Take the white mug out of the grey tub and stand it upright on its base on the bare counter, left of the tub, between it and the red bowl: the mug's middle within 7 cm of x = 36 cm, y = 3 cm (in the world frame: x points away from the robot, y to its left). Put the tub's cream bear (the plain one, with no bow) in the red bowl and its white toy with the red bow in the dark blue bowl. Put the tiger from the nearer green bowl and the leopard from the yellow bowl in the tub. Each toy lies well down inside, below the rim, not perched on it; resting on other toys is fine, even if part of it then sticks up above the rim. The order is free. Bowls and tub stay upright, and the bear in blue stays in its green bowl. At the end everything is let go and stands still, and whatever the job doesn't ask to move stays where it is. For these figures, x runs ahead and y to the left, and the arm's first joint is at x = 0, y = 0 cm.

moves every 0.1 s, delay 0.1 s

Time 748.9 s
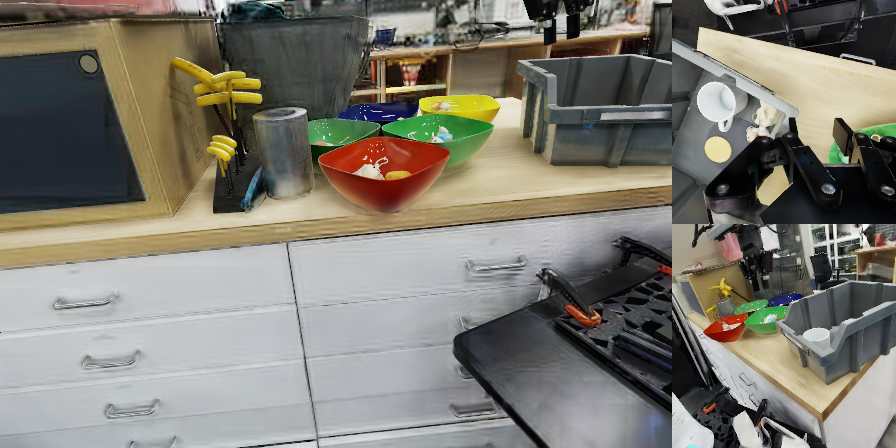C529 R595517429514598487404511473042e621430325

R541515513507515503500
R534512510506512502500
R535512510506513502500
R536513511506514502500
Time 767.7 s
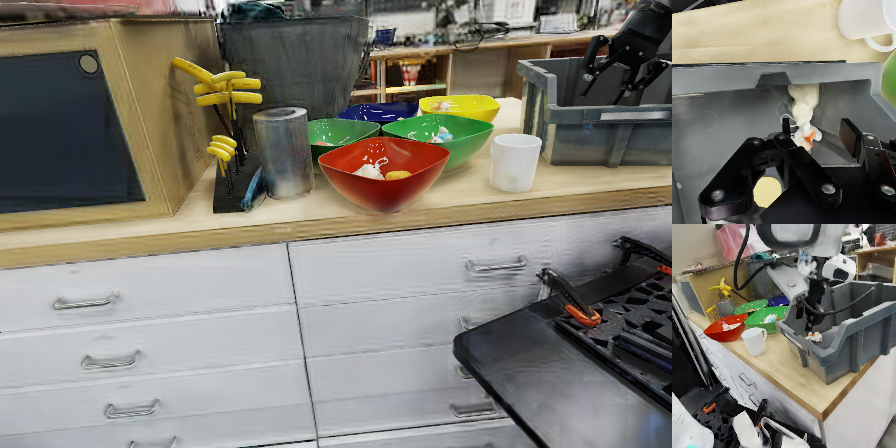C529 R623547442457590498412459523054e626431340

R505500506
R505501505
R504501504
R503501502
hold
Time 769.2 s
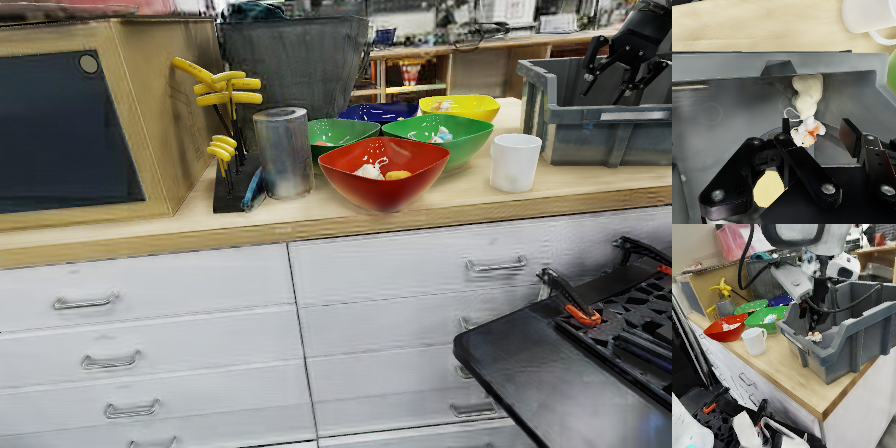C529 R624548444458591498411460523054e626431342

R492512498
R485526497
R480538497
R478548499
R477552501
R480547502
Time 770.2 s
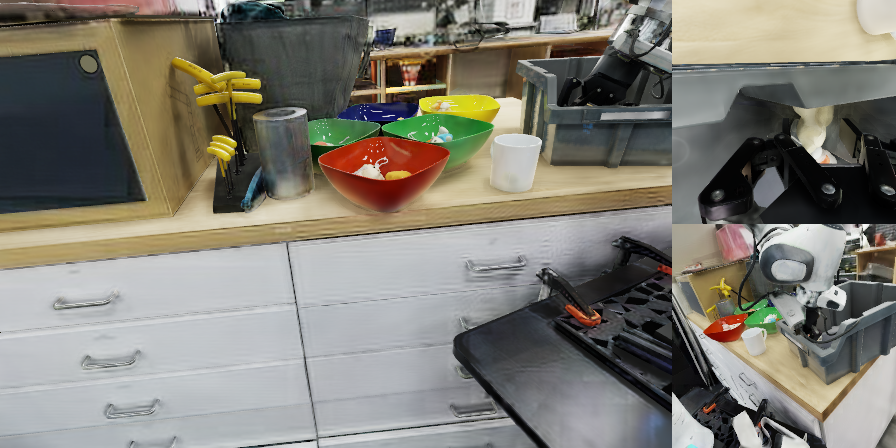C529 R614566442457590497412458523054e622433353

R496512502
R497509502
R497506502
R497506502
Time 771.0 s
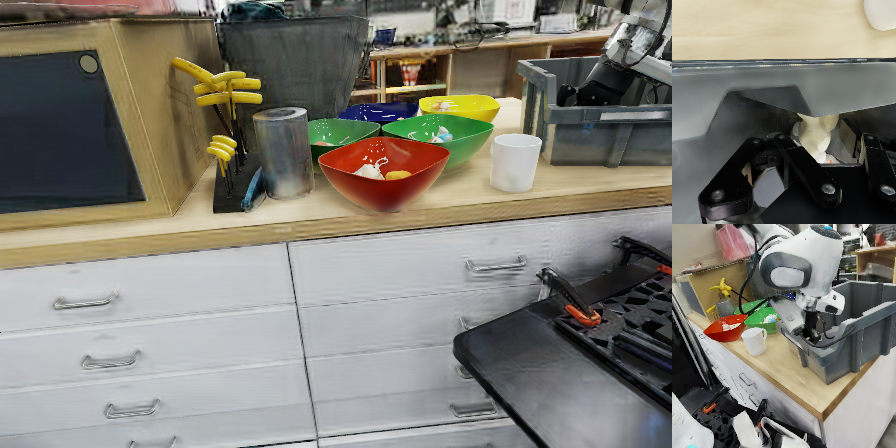C529 R613569443457590498412459523053e621433355

R499502500500501500460
R501501500500501500460
R502500499500501500468
R502501499499500500469
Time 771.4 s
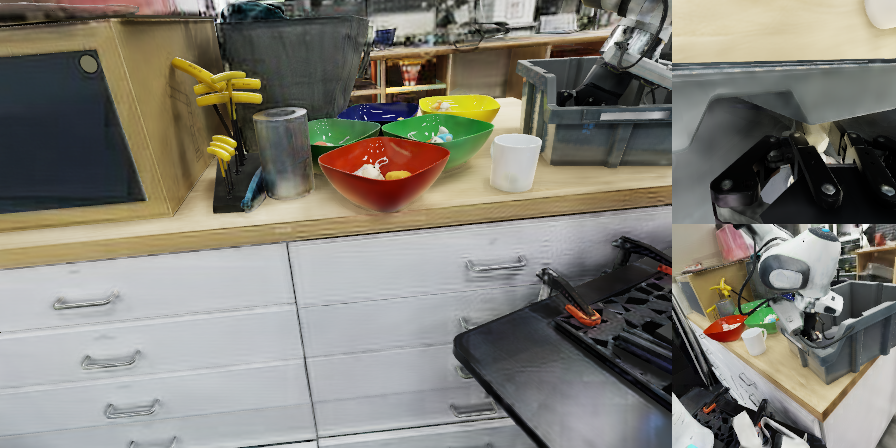C529 R612570443458591498412459523031e620433355

R502501499499500500469
R502501499499500500469
R502501499
R502501499
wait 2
R507487499
R513473499
R517459500
R517446501
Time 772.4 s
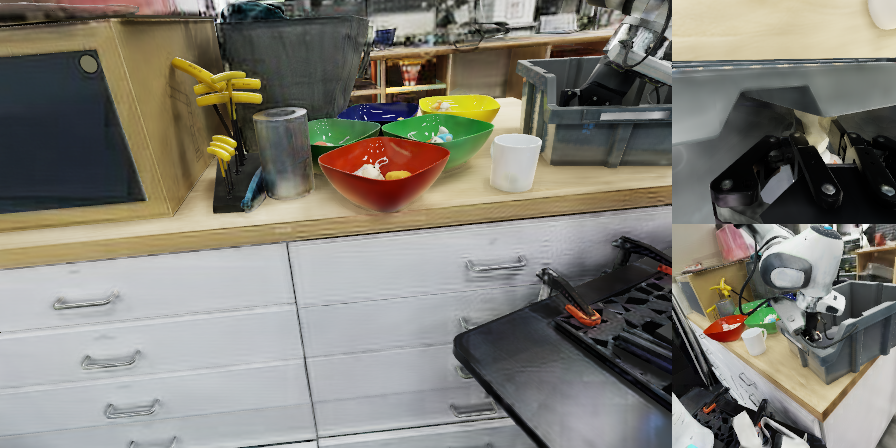C529 R615569443458591498411460523031e621433354

R513435502501499501490
R511430501501498500490
R507424499502495499490
R505421498502493498490
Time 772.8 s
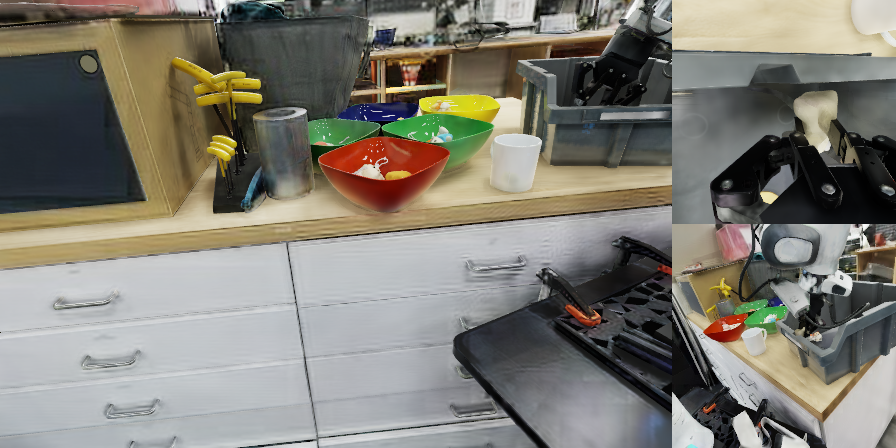C529 R619555443459591497411460520031e624431346

R503418498502492498490
R502417498501492497490
R501418498501492496490
R501419498501492496490
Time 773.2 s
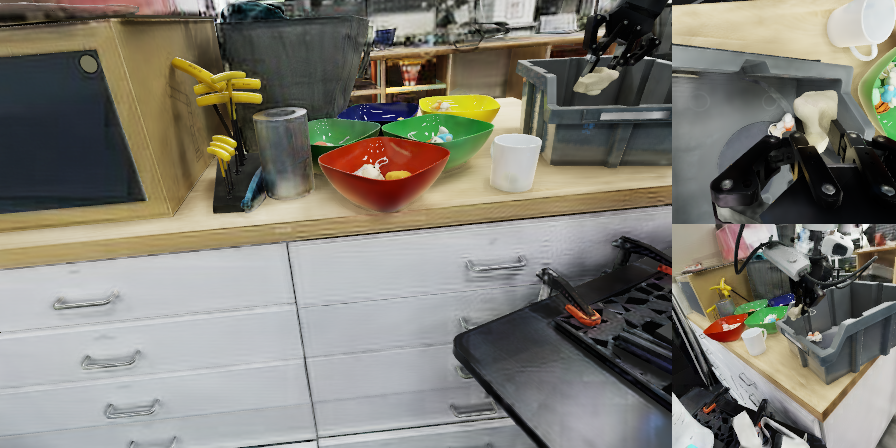C529 R620534443459591495409460511031e627430336

R501441498501494496490
R502462497500497497490
R503480497499500497490
R502489497498501497490
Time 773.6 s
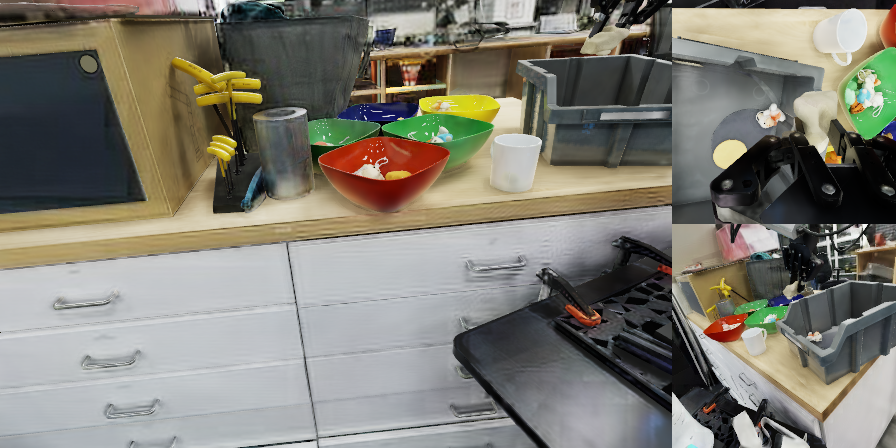C529 R620519444461592495408461504031e628430331

R502490497498501497490
R502490497499501497490
R502491499
R501492499
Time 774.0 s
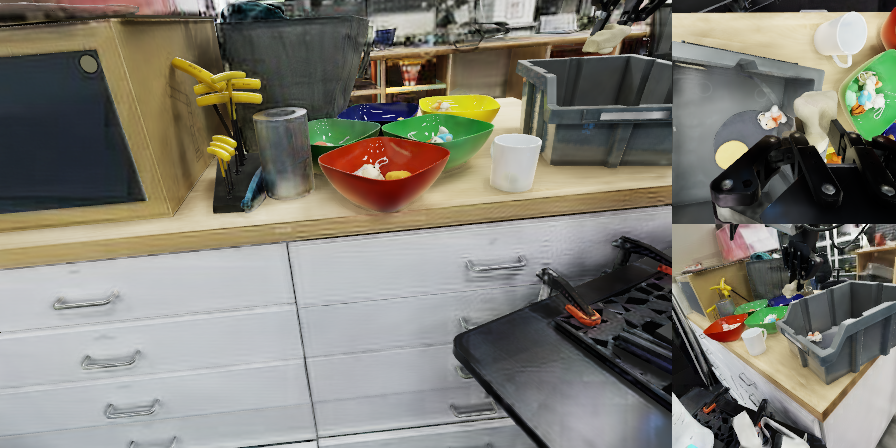C529 R620518443463593494407463505030e627430331

R501495499
R500497498
hold
hold
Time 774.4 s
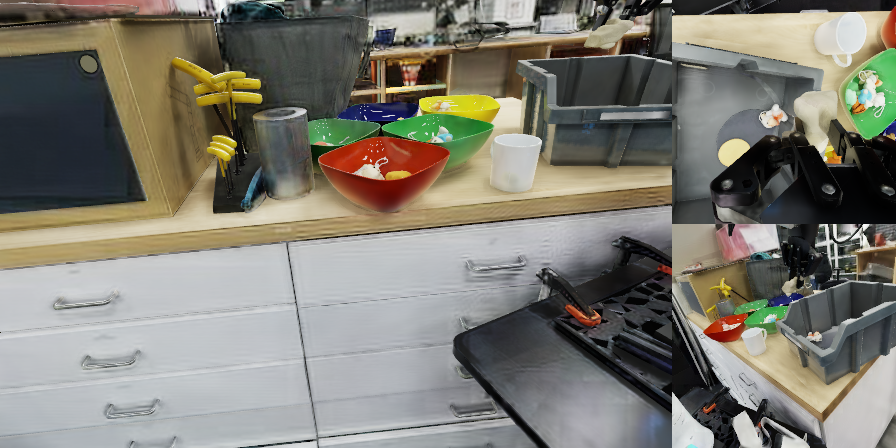C529 R621516443464593494407464505030e627430330

hold
R499502499
R499502499
R499502499
R499502499
R499502499
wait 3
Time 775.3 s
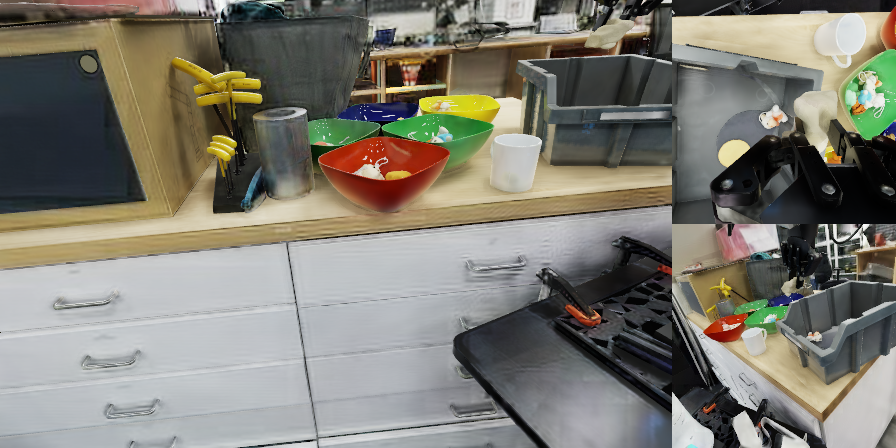C529 R620517443463593494407464505030e627430330

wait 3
R486502497501498500490
R471504494501497499490
R459506491501495499490
R463505493501497499490
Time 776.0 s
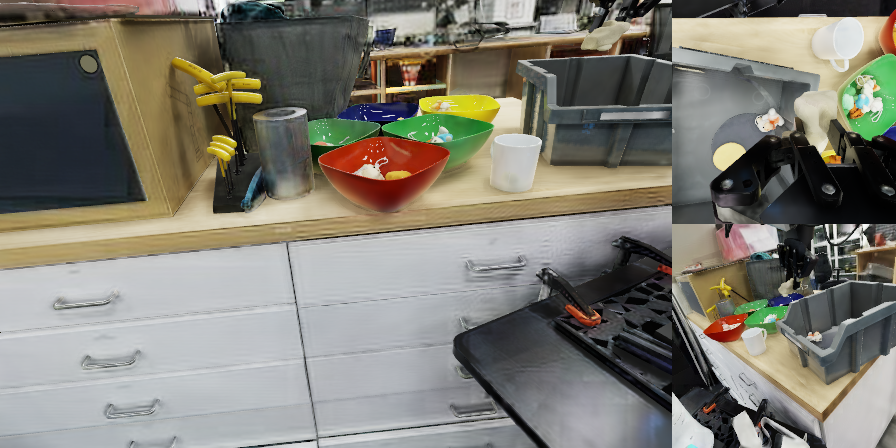C529 R617517441464593492407464503030e627430329

R461505492502497499490
R460506492502497499490
R456507490503496499490
R463505492502497500490
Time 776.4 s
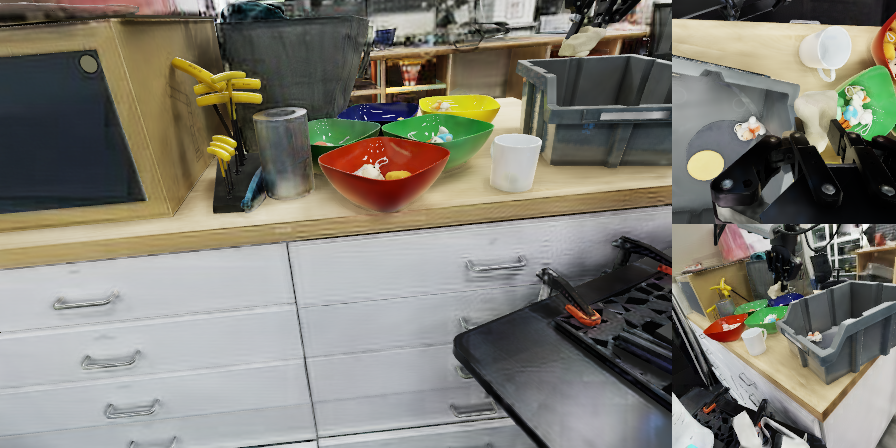C529 R605519438466594491406466498030e626430326

R462505492502498500490
R460505492502498500490
R455506491502497500490
R461505493502498501490
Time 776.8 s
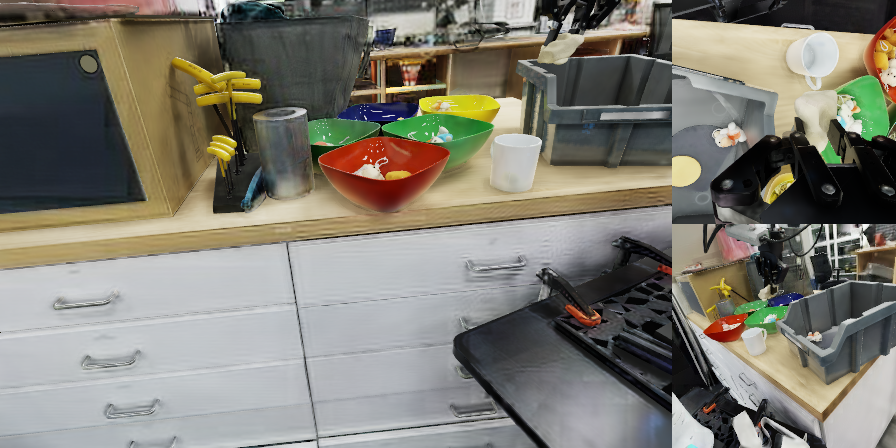C529 R594521435469594490406468493030e626431324

R459505493502498501490
R457505492502498502490
R452505491502497502490
R459504493501498502490
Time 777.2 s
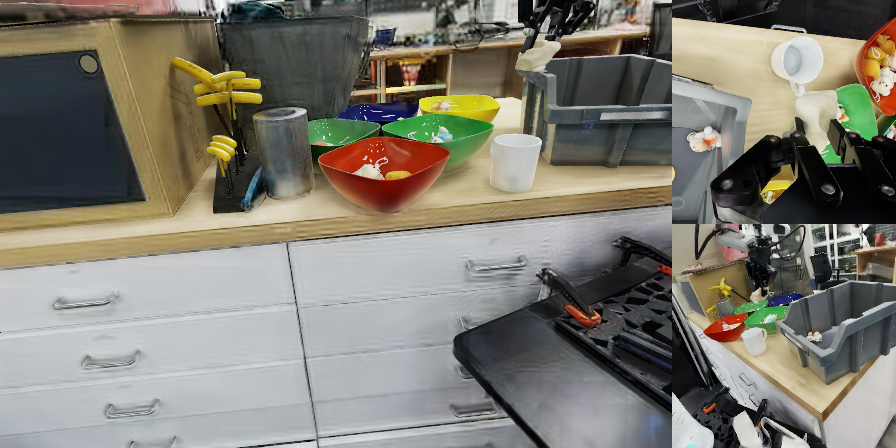C529 R583522432471595490405470489030e625431323

R458504492501498502490
R456505492501497502490
R451506492501497502490
R458505494
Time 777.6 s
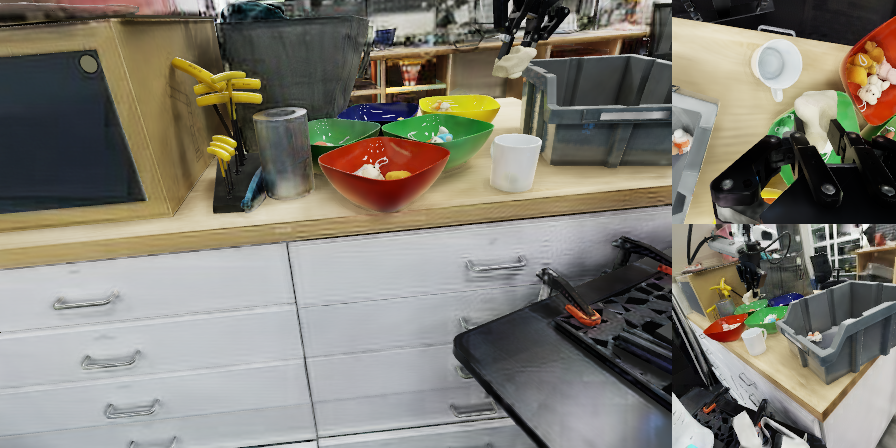C529 R571524428472595490406471484030e624430323

R457506494501498501490
R455507494500497501490
R450509493500497501490
R457508496
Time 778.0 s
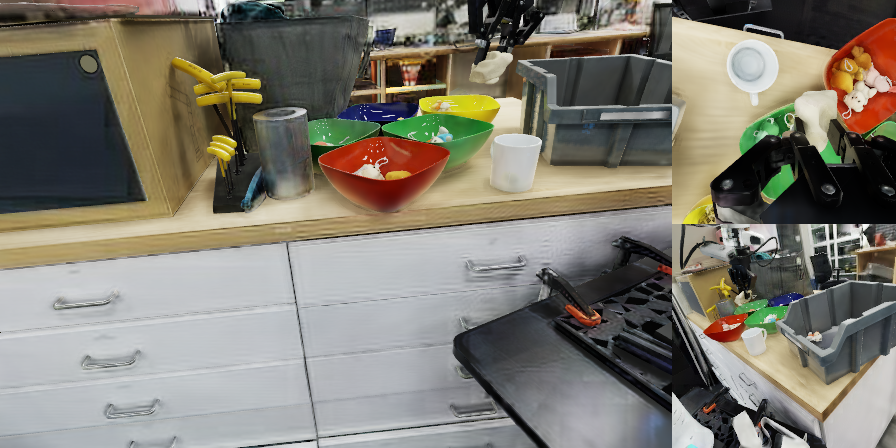C529 R560525425474596490406472479030e623430324

R456508496500497502490
R454508496500497502490
R449507495500497501490
R455506497
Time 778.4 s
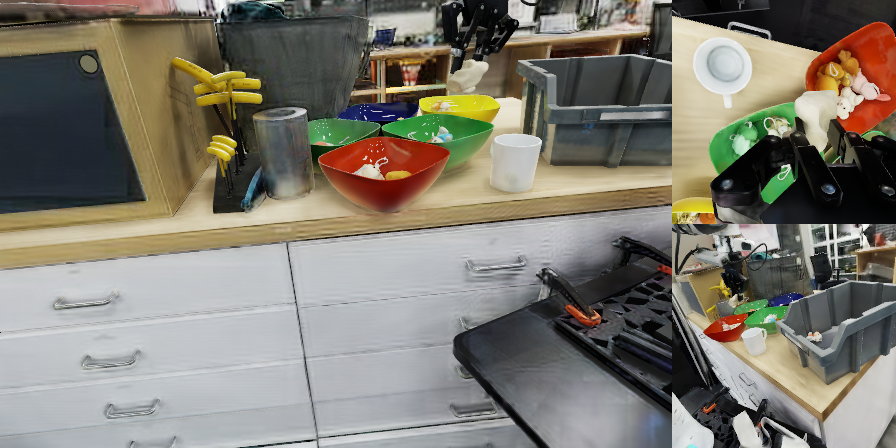C529 R549527421475596490407473475030e621430326

R452505498499497501490
R451506498499496501490
R446506498499496501490
R453506499498497501490
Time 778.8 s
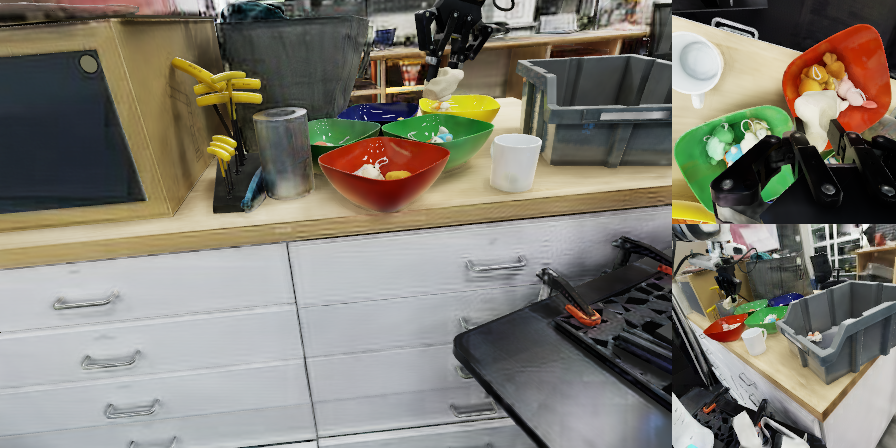C529 R538529418477597491408475470030e618430329

R454513499498497501490
R456521499498497501490
R454528498499497501490
R461524499499498501490
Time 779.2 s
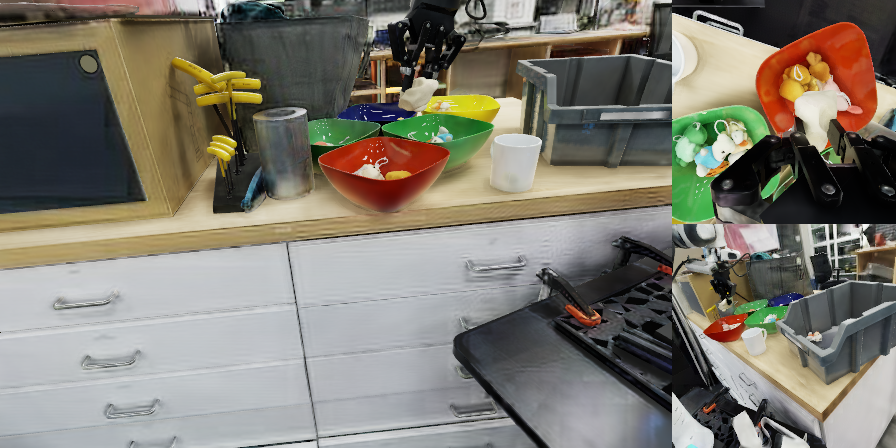C529 R527532415478597490409476466030e614430333

R466530499498498501490
R472535501498498501490
R475541501499498501490
R479537501
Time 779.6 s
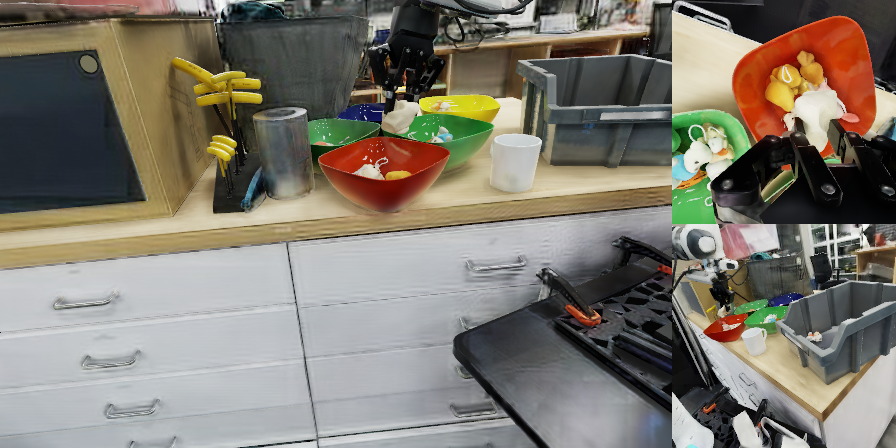C529 R520541413479597490410477463030e609430339

R482537500
R485533500499498501490
R487530500
R489526499
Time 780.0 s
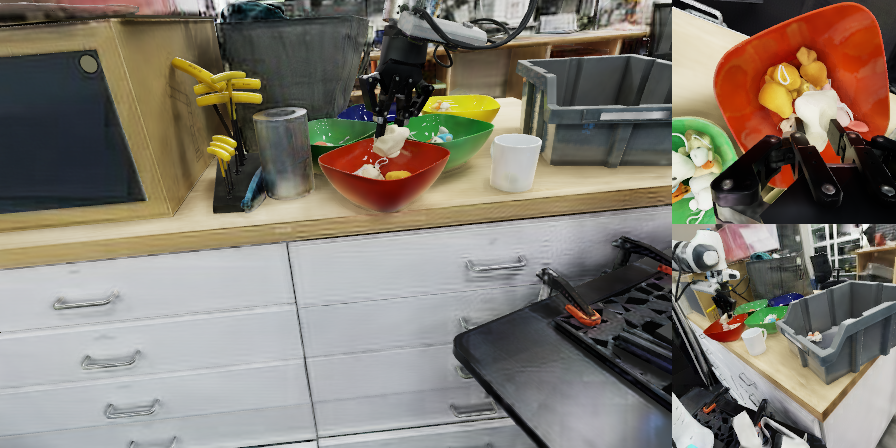C529 R516550413480597489410477462030e605432344

R491520500
R492517500
R492515500
R492514500
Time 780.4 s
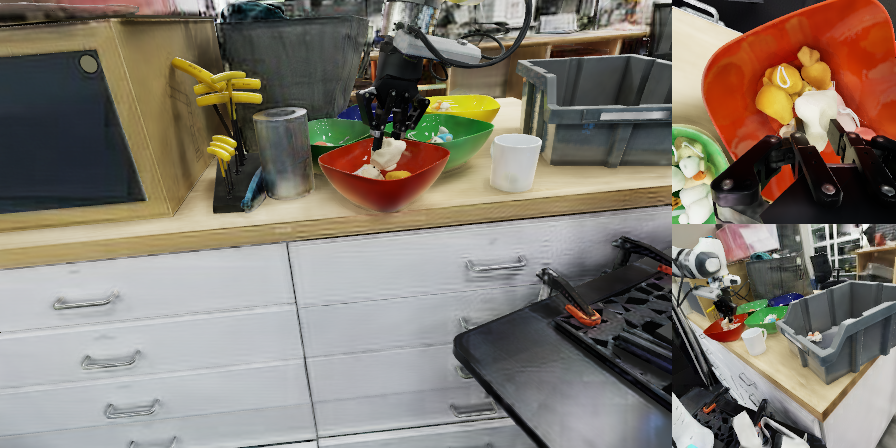C529 R515555412480597489410478462030e602433347

R492515500
R492515500
R492516500
R493514500
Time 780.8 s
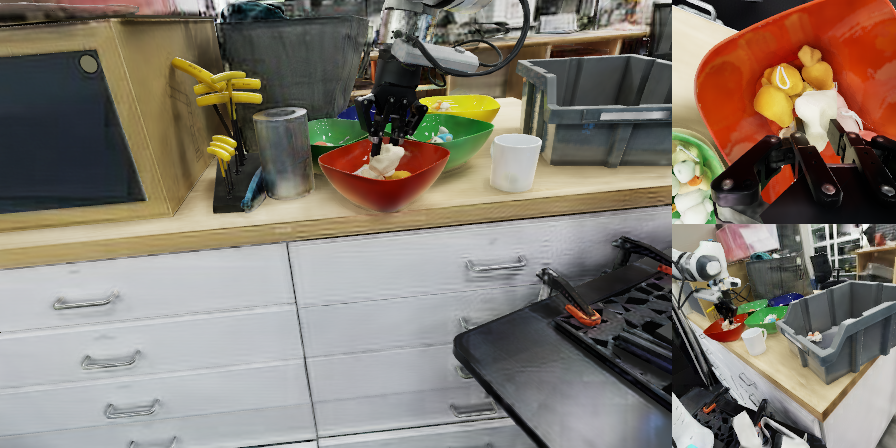C529 R514558412480597489410478462030e601433349

R494511500499499502534
R494508500499499502534
R495506500499499502534
R494505500499499502525
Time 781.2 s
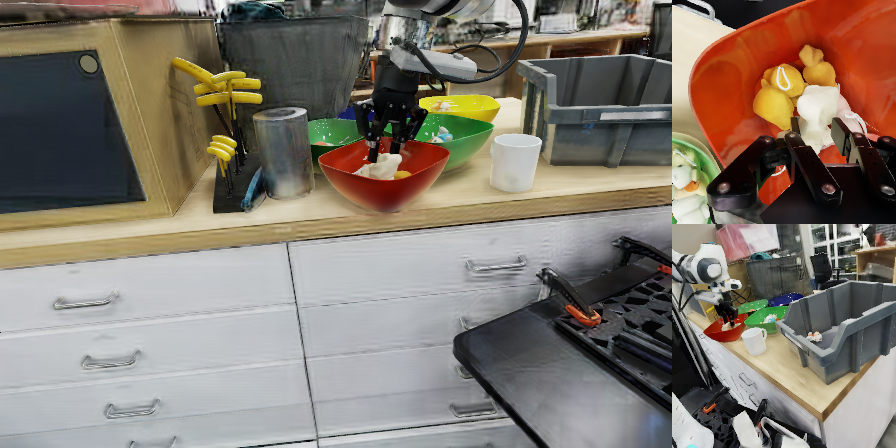C529 R514560412480597489410478462042e600433350

R495505500499499502516
R495505500499499502508
R497504501
R498502502
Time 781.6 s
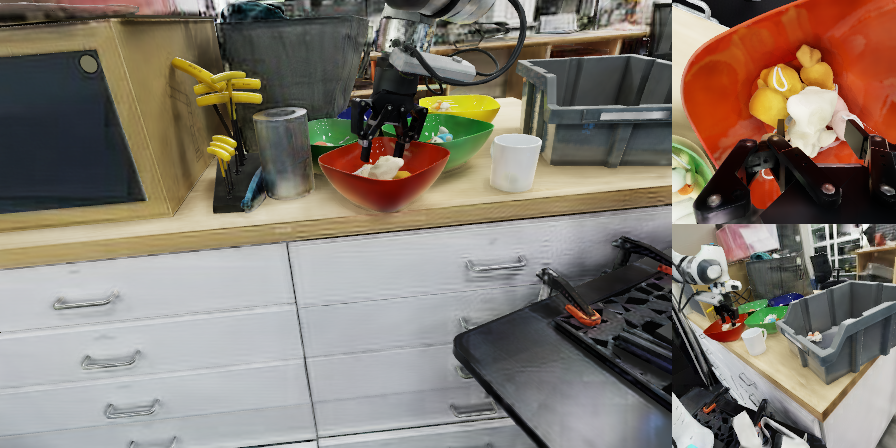C529 R513561412479597488411476461063e600434350

R499500502
R499498502
R499498502
R499498501
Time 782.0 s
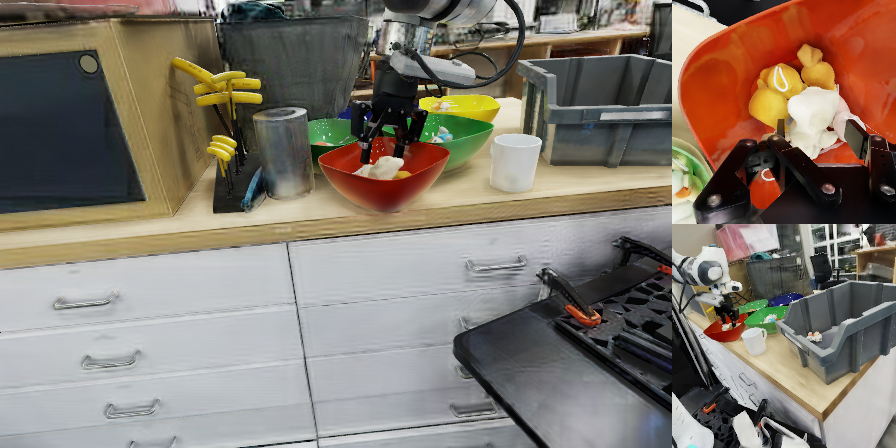C529 R513562412479597488411476461063e599434351

R499498501
hold
hold
hold
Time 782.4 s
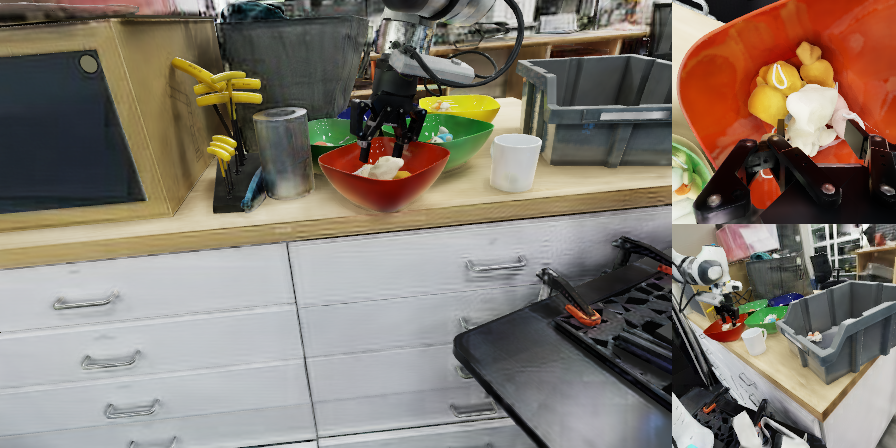C529 R513561412478597488411475461063e599434351

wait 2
R505479502
R510457504500500499500
R520447517500499496500
R529443528501499494500
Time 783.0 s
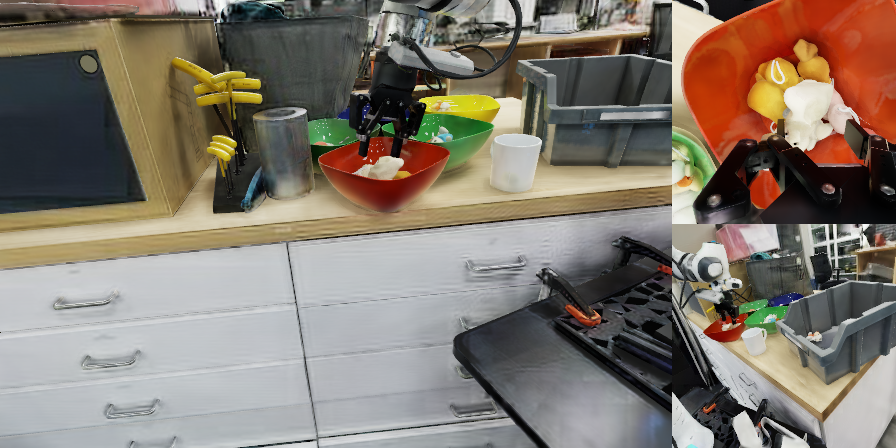C529 R513557413478597488411475461063e600433350

R536459537502499493500
R537475542501500492500
R536489542501500491500
R534496543500499491500
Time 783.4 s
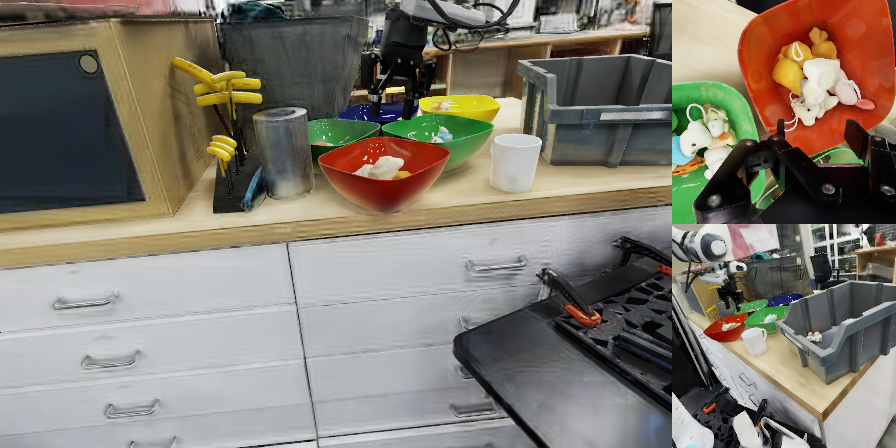C529 R520543423482598489411479461063e604432347

R531498544500499491500
R529498545500498492500
R529498547500498492500
R530497547500498492500
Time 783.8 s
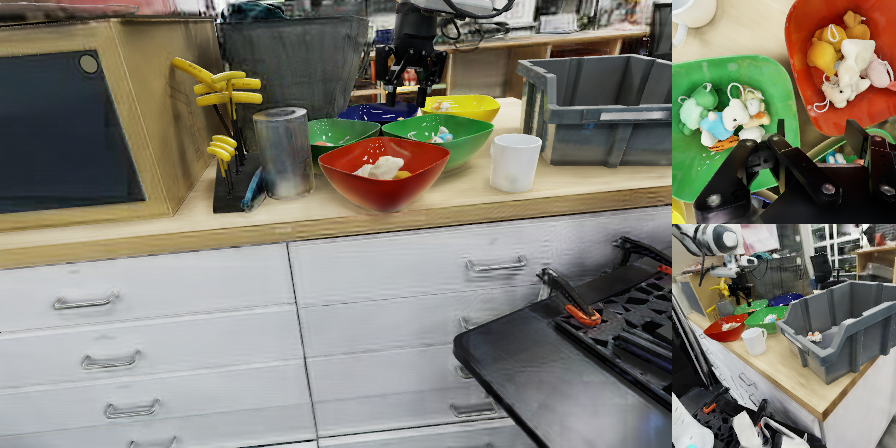C529 R529542435488599489410484460063e604433352

R530497547500498491500
R530497547501498491500
R529497546501499491500
R526497542500499492500
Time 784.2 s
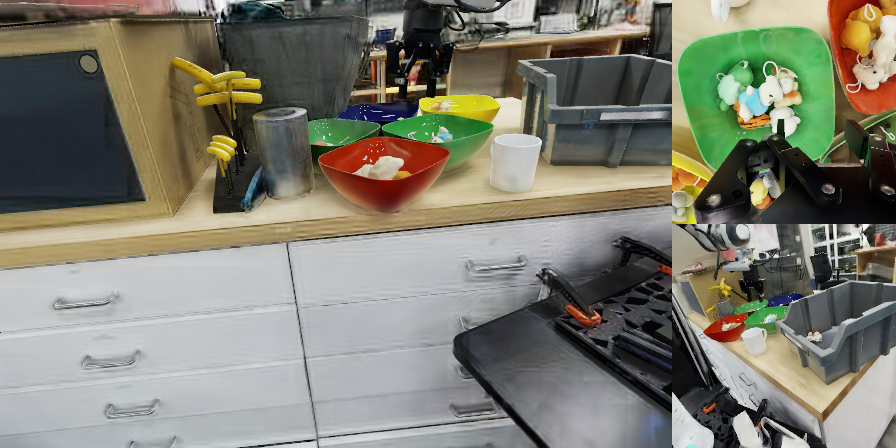C529 R536540448493599490409490459063e602435358

R522498534500499493500
R518505527500499494500
R516510521500499494500
R515513517500499494500
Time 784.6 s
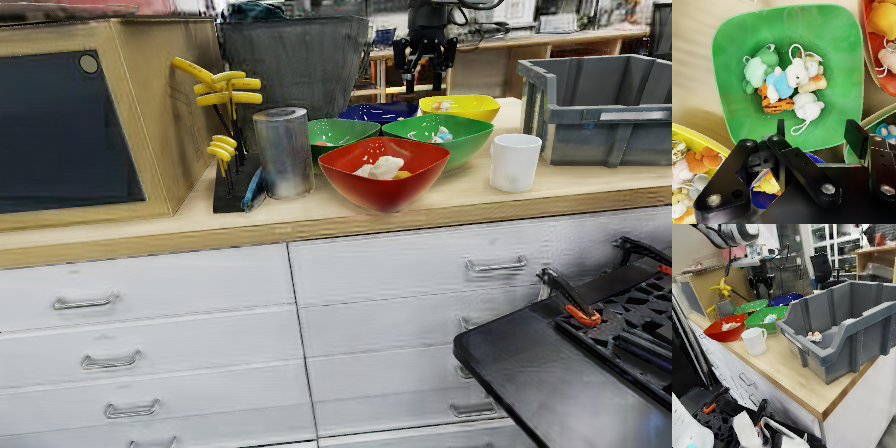C529 R541540457497599490409494459063e601438363

R514513514500499494500
R513511513500499495500
R512509512500499495500
R512507511500499496500
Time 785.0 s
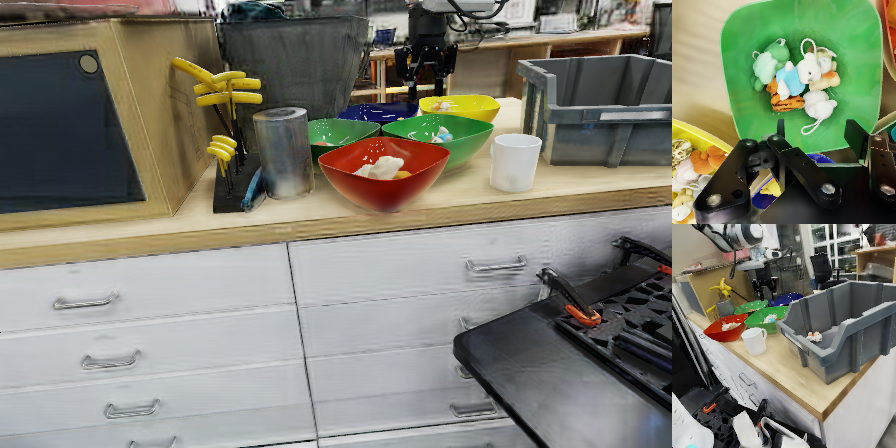C529 R543544460500599490409496458063e599440366

R512507511500499496500
R513507511500499496500
R512505509501499496500
R510503507501499496500
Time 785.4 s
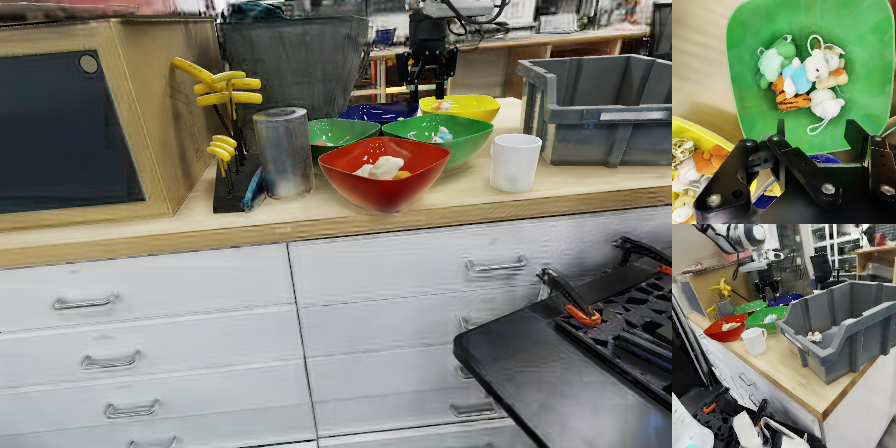C529 R544546461502599490409497458063e598441368

R508502506501499497500
R507501505
R507500505
R507501505
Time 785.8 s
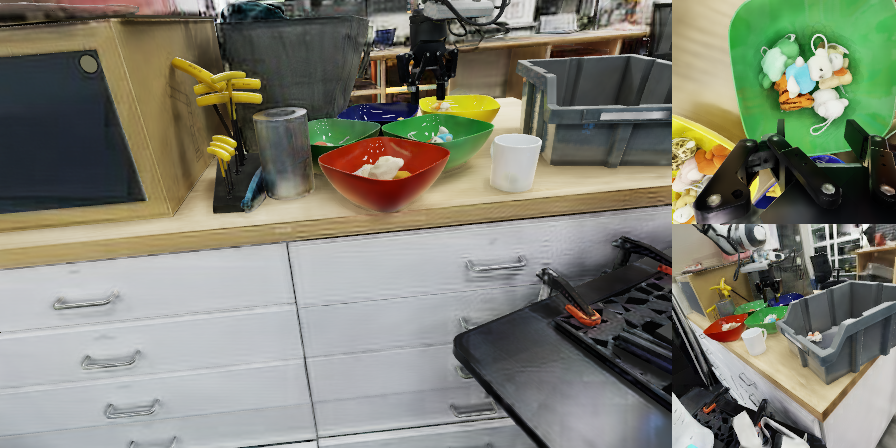C529 R545546462503599490409498458063e598441369

R506501504
R504501502
hold
hold
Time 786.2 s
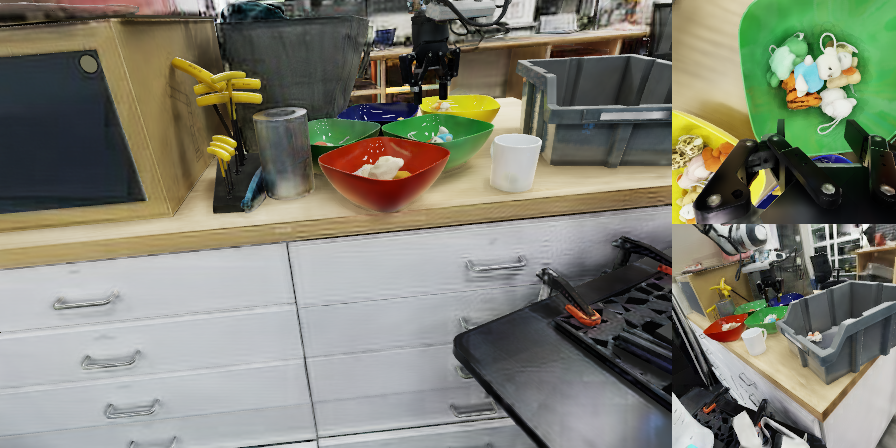C529 R547547463504599491410500457063e599441369

hold
hold
hold
hold
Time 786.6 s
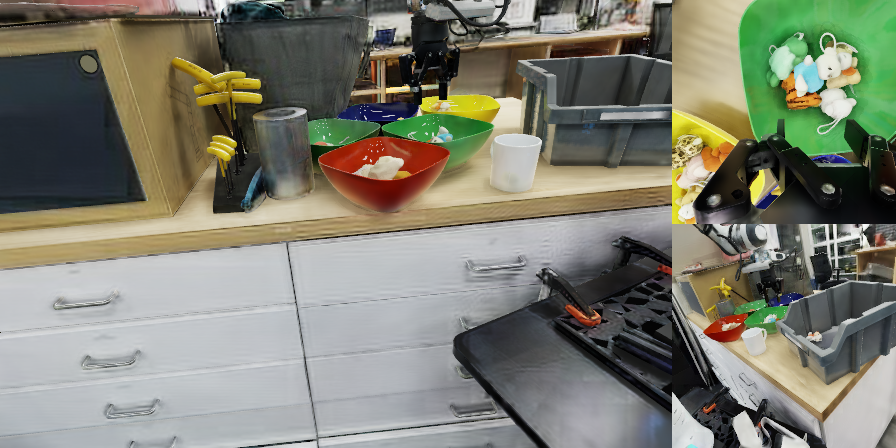C529 R547547463505599490410500457063e598441370

hold
R500514498
R501529497500499500500
R501543495
R501553495501497500500
R502556494501497501500
R502553494502496501500
